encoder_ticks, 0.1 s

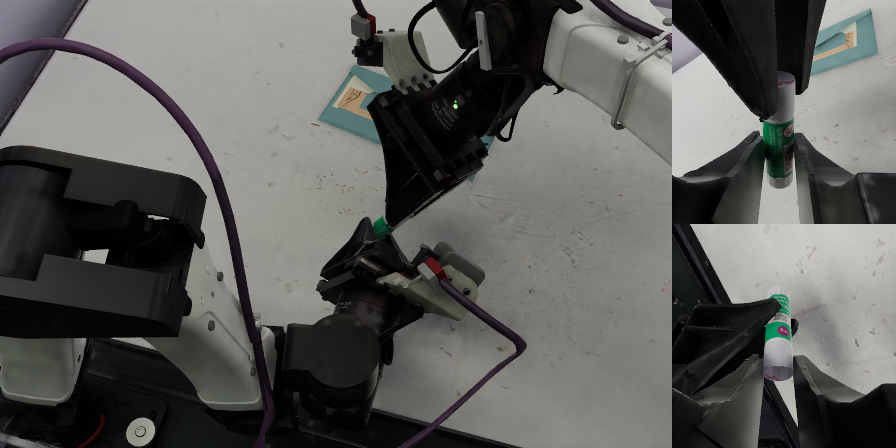R joints 41 113 103 -67 -32 -10, 243 18 149, -20 53 -82, 77 -43 -47, 19. L joints -79 107 29 78 -76 32, 225 35 113, 100 -7 1, -5 -85 -52, 19. Camera -120 -10 702, 50 13 -86, 26 -97 0
2514,3338,3222,1282,1679,1930,19,1146,3265,2379,2938,1188,2412,19

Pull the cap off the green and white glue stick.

2486,3321,3246,1250,1668,2004,0,1150,3271,2362,2857,1140,2398,0
